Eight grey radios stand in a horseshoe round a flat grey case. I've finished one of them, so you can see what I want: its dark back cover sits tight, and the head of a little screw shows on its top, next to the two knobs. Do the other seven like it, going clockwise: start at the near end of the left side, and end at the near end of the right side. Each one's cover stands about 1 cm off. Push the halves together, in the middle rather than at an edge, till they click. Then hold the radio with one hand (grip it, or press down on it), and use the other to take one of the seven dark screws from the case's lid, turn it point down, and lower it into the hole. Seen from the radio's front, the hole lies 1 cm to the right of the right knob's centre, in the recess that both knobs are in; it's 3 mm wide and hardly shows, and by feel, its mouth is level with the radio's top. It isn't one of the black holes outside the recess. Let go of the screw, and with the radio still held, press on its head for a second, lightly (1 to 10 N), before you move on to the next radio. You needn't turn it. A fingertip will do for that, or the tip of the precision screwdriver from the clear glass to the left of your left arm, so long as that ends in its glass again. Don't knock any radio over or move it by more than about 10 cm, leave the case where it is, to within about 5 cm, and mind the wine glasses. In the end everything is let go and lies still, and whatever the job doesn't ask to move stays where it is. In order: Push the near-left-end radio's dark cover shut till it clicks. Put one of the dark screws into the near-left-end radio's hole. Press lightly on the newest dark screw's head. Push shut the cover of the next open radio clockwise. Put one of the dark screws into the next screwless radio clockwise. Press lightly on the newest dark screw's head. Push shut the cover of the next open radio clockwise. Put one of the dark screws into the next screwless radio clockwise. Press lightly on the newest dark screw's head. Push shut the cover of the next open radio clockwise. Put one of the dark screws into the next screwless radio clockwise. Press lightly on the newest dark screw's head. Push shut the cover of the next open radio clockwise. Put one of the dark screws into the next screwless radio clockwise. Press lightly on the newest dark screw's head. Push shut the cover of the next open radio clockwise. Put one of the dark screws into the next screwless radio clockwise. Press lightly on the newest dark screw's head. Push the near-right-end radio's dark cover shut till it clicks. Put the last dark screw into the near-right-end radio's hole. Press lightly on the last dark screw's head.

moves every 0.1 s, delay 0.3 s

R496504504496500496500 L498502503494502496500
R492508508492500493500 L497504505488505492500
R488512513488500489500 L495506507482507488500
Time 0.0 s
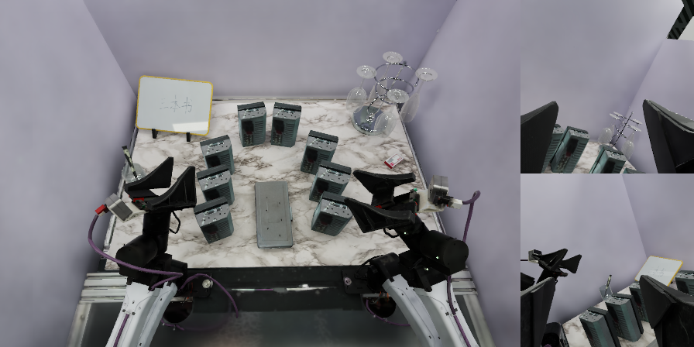C560 R548634322435444551542528586091 L450632340513433573570453445091

R487512516486500487500 L493503504480507485500
R487515520485502485500 L495503502479509483500
R486519522485503484500 L498508502478510483500
R485522520485503484500 L500512502476510483500
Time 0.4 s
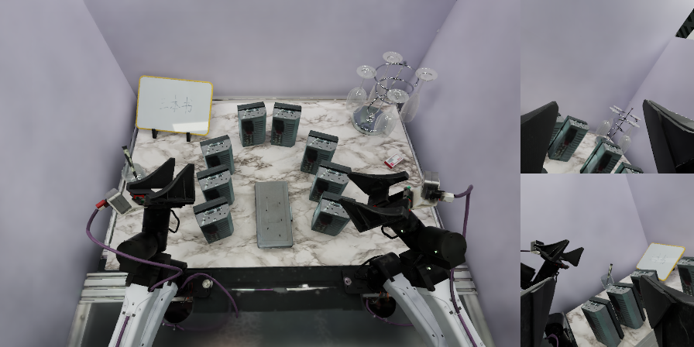C560 R545638323430452553542533585091 L448635343511442581565443450091

R485523519486503483500 L502514501476510482500
R486523520486504483500 L504515499475511482500
R487521519487504483500 L505517499475510482500
R486521517488504483500 L505518499474510482500
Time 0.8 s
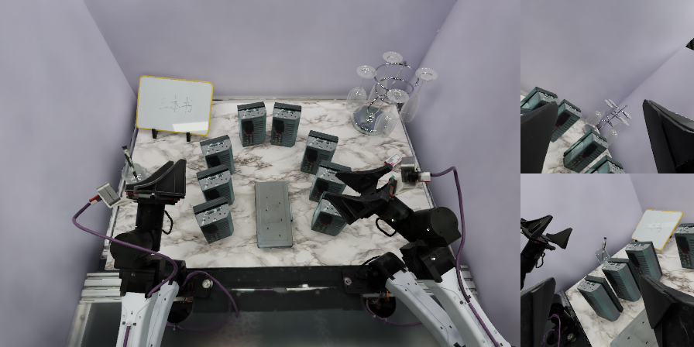C560 R539644329423474558546541579091 L445638344507458590553424461091

R487521516488504483500 L508519497474511482500
R487520514489504483500 L511518494475511481500
R487519513489504484500 L511517492476510481500
R486519511489503484500 L514515490476510481500
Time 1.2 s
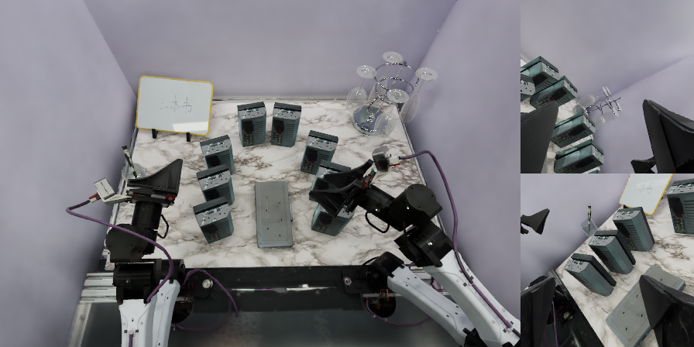C560 R533654334420499560553546571091 L445644345507479597537410478091

R486519510489503484500 L513514489476510481500
R487516509491503485500 L511513489478508482500
R489512507493503487500 L512512489480508484500
R492507506495503490500 L514509489484508486500
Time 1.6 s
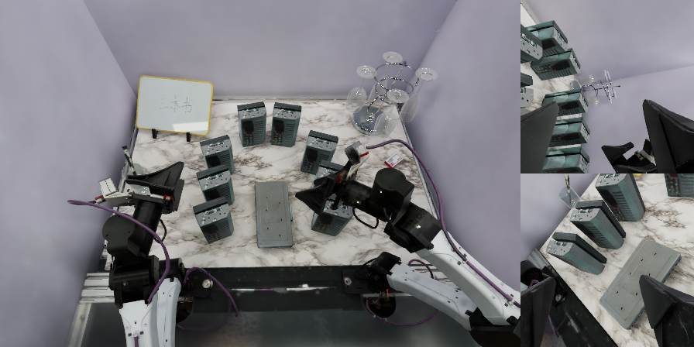C560 R527664336423524559562546563091 L446651343511501599520402499091

R496499505498502494500 L513502491490507490500
R497493505499502497500 L510499493492505492500
R495491504500502498500 L507498494494504493500
R493492504500502499500 L506496495495504494500
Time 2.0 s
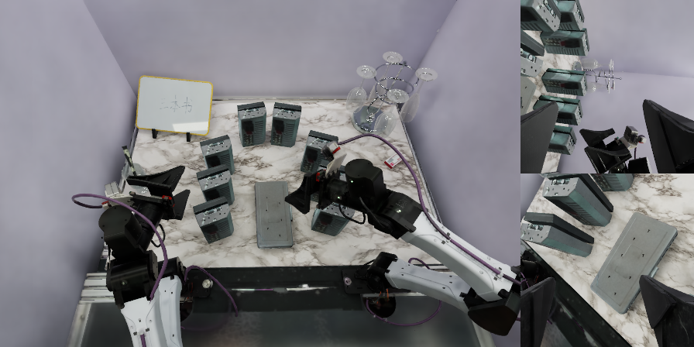C560 R522674338429544555570543557091 L448658341517519597505402518091

R493493503499501499500 L506496496495503494500
R494493504499502499500 L507495495496504495500
R493491505499502499500 L507494495496504495500
R492490505500502500500 L507494495497504495500
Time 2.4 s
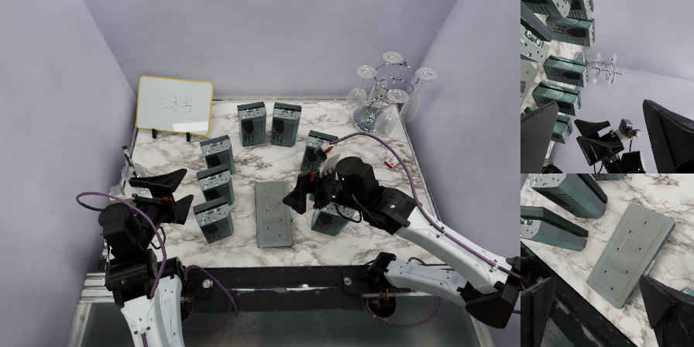C560 R521677338432551553573540555091 L450660339520526595499404526091

R494488504 L506493497498503496500
R496486504502502502500 L505492498500503498500
R497483504503502504500 L504490499
R497482505503501504500 L503489499502502499500
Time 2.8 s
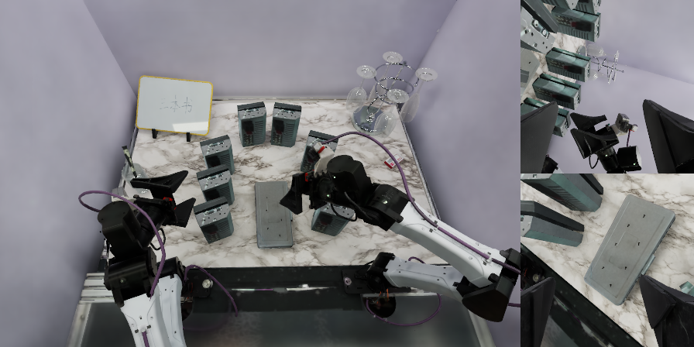C560 R520679338435556551575539553091 L451662338523531592496405532091

R496483505503501504500 L503489500503502500500
R496482505503501504500 L503489499503502500500
R496484504503501504500 L503490500503502500500
R498490504502501503500 L502492500
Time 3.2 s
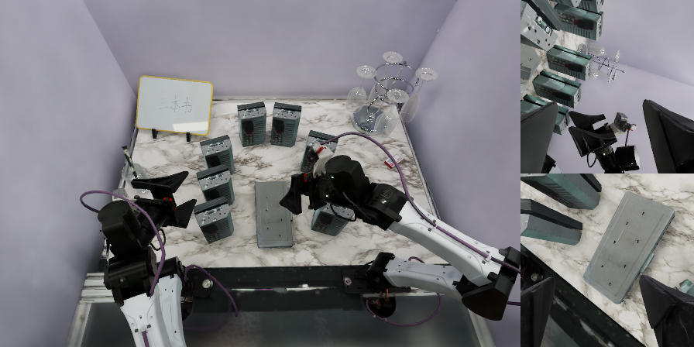C560 R520680338436557551576538553091 L451663338523532592494406534091

R499496502 L501496501
R499498502 L500497501
R498498501 L499497501
R499498502 L499498501
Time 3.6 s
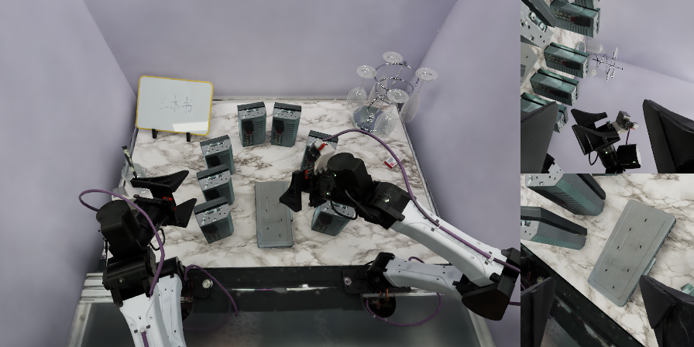C560 R519676338434555552575539553091 L452661338525531592494406533091

R499499501 L499498501
L499499501
hold
hold
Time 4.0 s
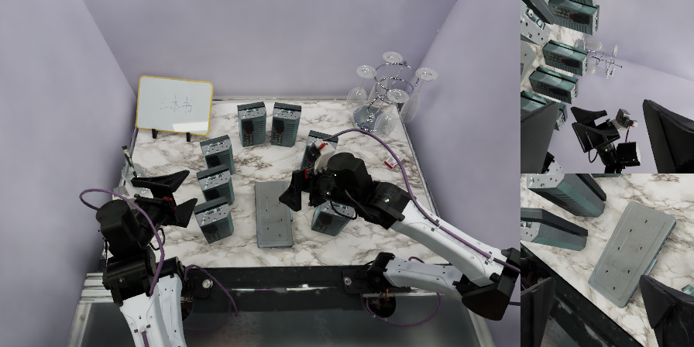C560 R519676339434554552575540553091 L452660338526530592494406533091

hold
hold
hold
hold
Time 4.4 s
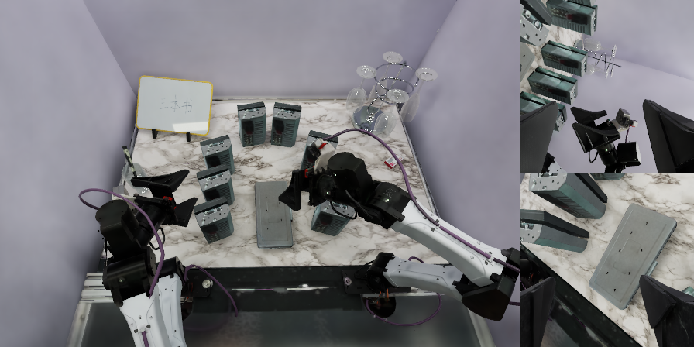C560 R519675339434553553575540553091 L452660338526529592495405532091

R498507498496500495460 L502504498493501495493
R496513496492500490460 L504507496486502490493
R492521494487501485460 L507511492480504485495
R491526492484501483464 L511515488476505481500
R493531489483502481469 L516520483474507479500
R496534487482502480483 L520521479474508479500
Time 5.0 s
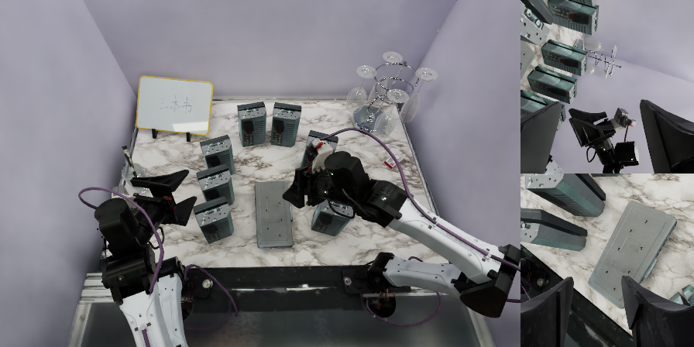C560 R518677339436557551576539552051 L452660338526532591492407535085

R497536485482502479500 L520521478473508478500
R497538483482502479500 L519522478473507478500
R500539482483503479500 L518523480472507478500
R503540481483503478500 L519524480472507479500
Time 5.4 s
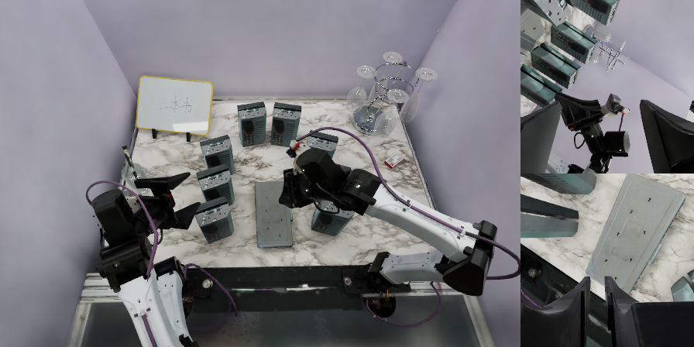C560 R512685337446573541582533547017 L455665336535546582480418554085

R507538481483503478500 L519527482472507480500
R509537481483503478500 L518531484472507481500
R511535479483503478500 L517538487470507481500
R513533477482502479500 L516542489469507481500
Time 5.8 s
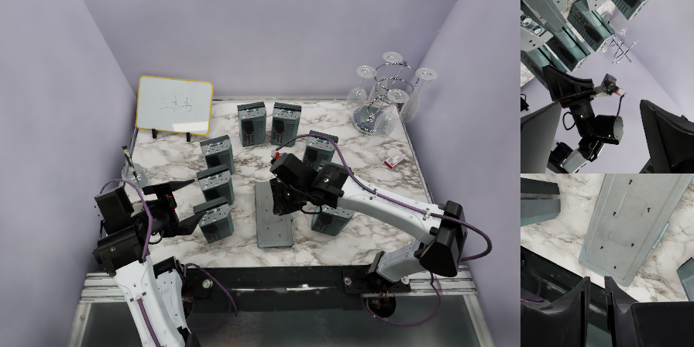C560 R509697333462588529588525542017 L458671332546556568470437572085

R512521481486502484500 L513531491475505484500
R513516482487501485500 L512527491478504485500
R512511483488501487500 L511521491481503486500
R511510483488500487500 L511522491481503486500
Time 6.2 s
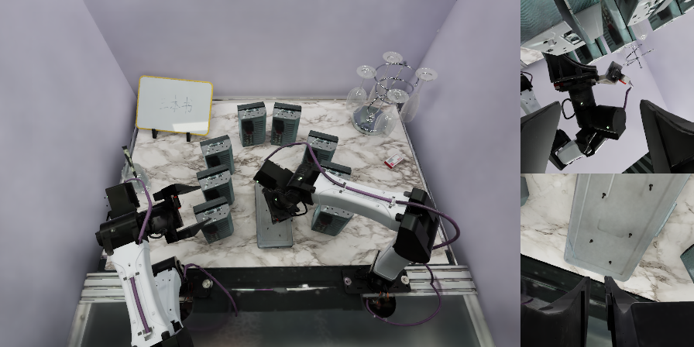C560 R509708330479596517592514537017 L461682331557564551468460586085

R511509484489500489500 L510516492484503488500
R512508486491500490500 L509510493487502489500
R512507488492501491500 L508504494490501491500
R511507490493501492500 L507503494491501491500
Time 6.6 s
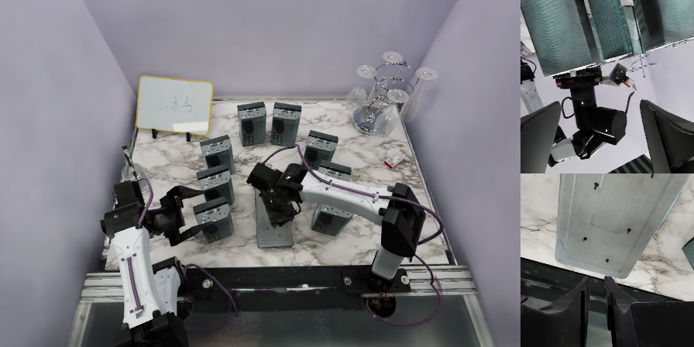C560 R509712328487599510593508535017 L462690330563567540467477591085

R511509491493501491500 L506504494490501491500
R511509491493501492500 L506504494490500491500
R511509492493501492500 L506504494490500491500
R511507492494501492500 L507502493491500492500
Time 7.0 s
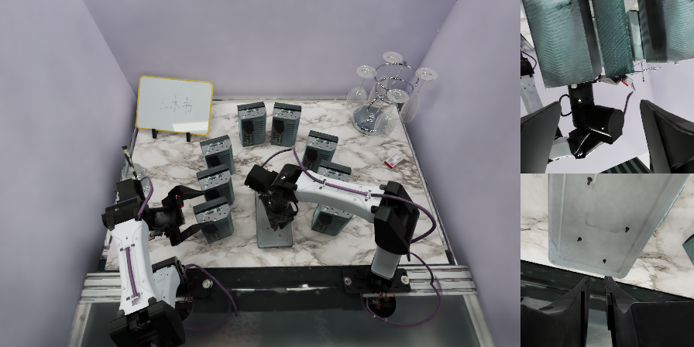C560 R510714327492599507594505535017 L462692331565567535466484593085

R511507492494500492500 L507502493491500492500
R511505492494500493500 L507502492492500492500
R511504492494500493500 L506501492492500492500
R510502492494500494500 L506501492492500492500
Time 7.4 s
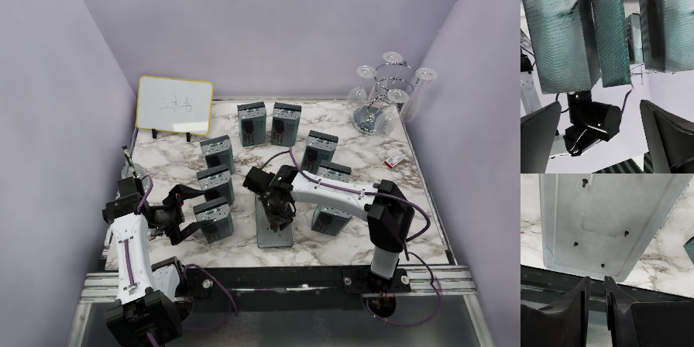C560 R510717327495600505594503534017 L462693332567567532466489593085

R510502492494500494500 L507500491493500492500
R510501492495500494500 L507499491494500493500
R510500492495500494500 L508498490495500493500
R510500492495500494500 L508498490495500493500
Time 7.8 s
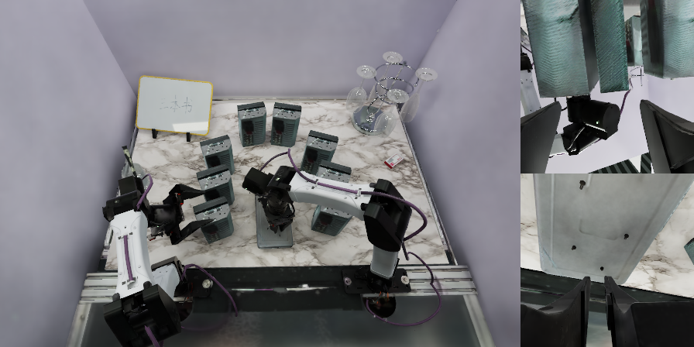C560 R511718327496600504594502534017 L461694332568567530466492594085

R510500492495500495500 L507498491495500494500
R509500493495500495500 L505498492495500495500
R509500493496500496500 L503499494496500497500
R506500496498500497500 L502500496497500498500
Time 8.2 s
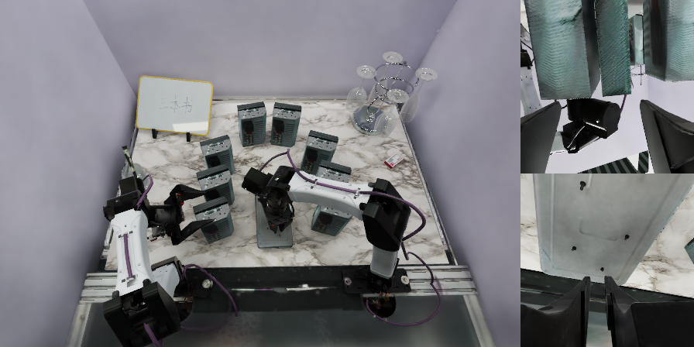C560 R510719327497600504594502534017 L462695332569566529466494594085

R504500498 L501500498
hold
hold
hold
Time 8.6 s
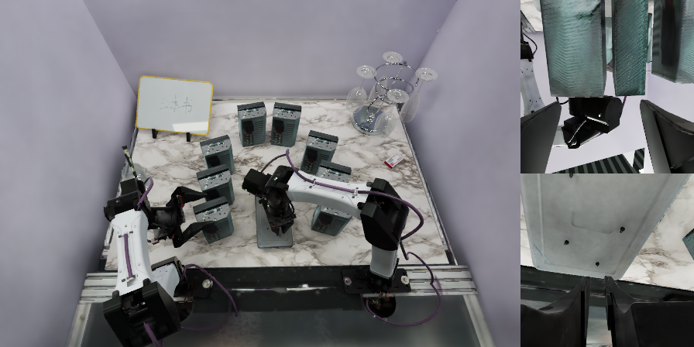C560 R512719325500600500594499534017 L463694330572564527466499594085

hold
L499505501502501501500
L498509502503502502500
L498512503502501502500
L498512503
L497512505503500502500
L497512505503500502500
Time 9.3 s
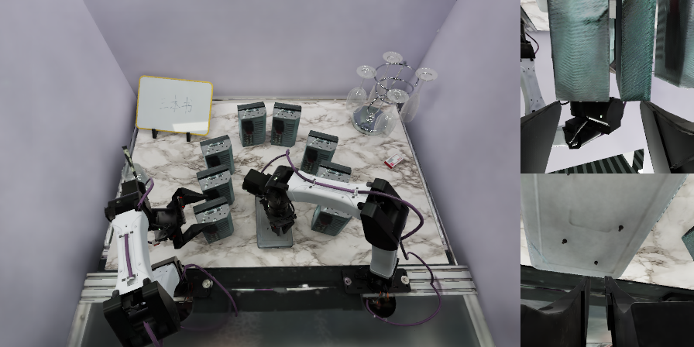C560 R513719325501600500594499534017 L464695329572564526466501594085

L497512505503500502500
L497512505503500502500
L497516506503500502500
L497519506504500502500
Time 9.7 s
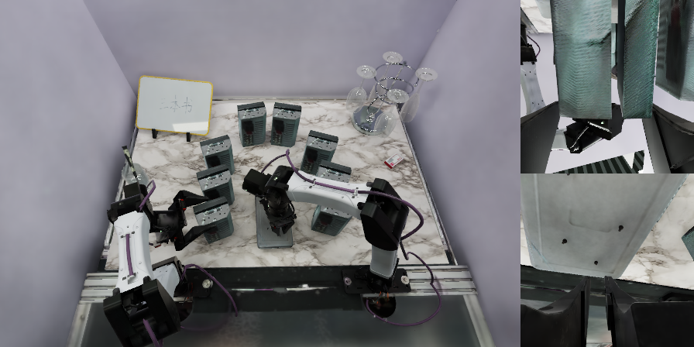C560 R513719325501600500594499534017 L464698329573564525466501594085

R500503501 L497524506504500502500
R499505502 L496525506504500502500
R499505502 L496518507504500502500
R498506503 L496516508505500503500
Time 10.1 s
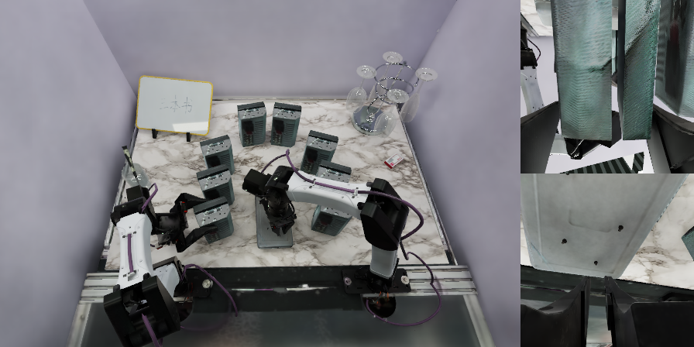C560 R513719325501600500594499534017 L464703328573564525466501594085

R498507503 L496514508505500503500
R498508504 L497515506504500503500
R498508503 L497511505503500502500
R499508503 L497510505503500502500
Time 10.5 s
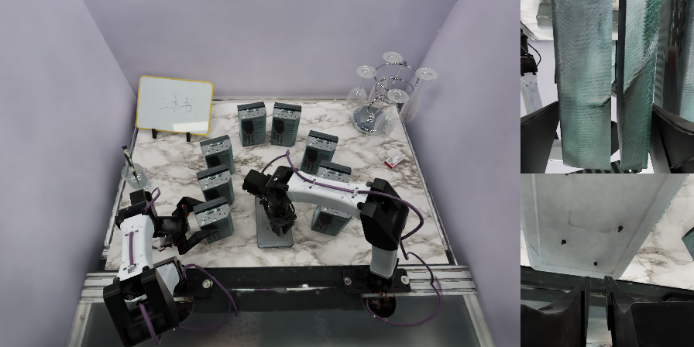C560 R513719325501600500594499534017 L464709329573564525466501594085

R499508503 L497510505503500502500
R499509503 L498511504503500502500
R499509503 L498510504503500502500
R499509503 L498509504
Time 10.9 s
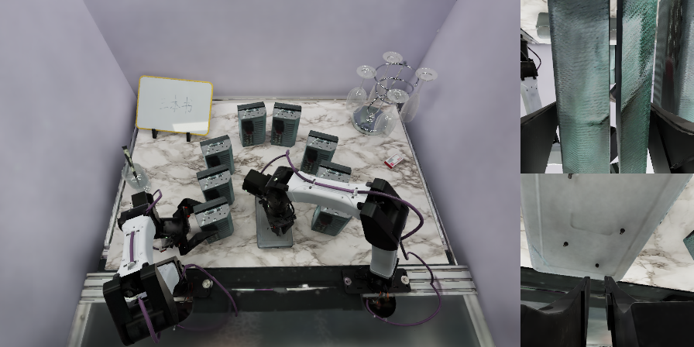C560 R512719325500600501594500534017 L464712329573564526466500594085

R500508503 L498508503501500501500
R500507503 L498506503
R500507503 L498505503
R500507503 L498503503
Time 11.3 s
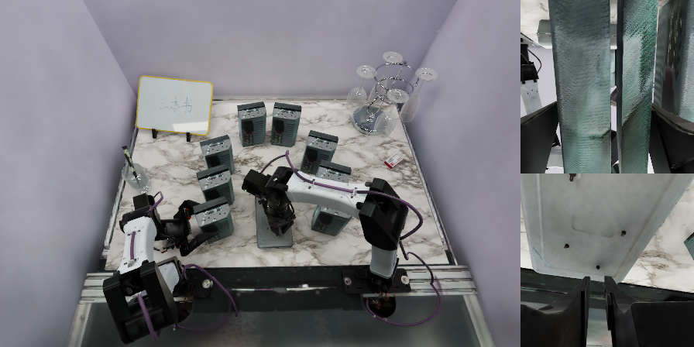C560 R512720325500600501594500534017 L464714329573564526466500594085

R500506502 L498502503503500502500
R500504502 L498502503503500502500
L498502503503500502500
L498501503503500502500
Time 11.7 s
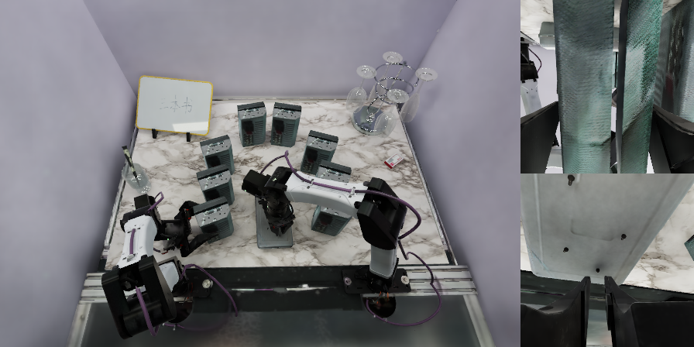C560 R512721326501600500594499534017 L464716328573564524466503594085

L499501502
hold
hold
hold
